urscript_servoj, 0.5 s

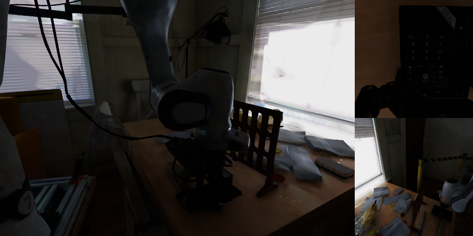R joints 23 19 -9 -147 9 167 -9, 432 93 14, 0 0 -100, -27 96 0, 88. Camera 278 -326 392, 15 94 -31, 99 -16 0
servoj([0.4000, 0.3385, -0.1575, -2.5679, 0.1557, 2.9124, -0.1652])
rq_move(0)

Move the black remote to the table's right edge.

servoj([0.4001, 0.3348, -0.1584, -2.5713, 0.1553, 2.9124, -0.1640])
rq_move(116)
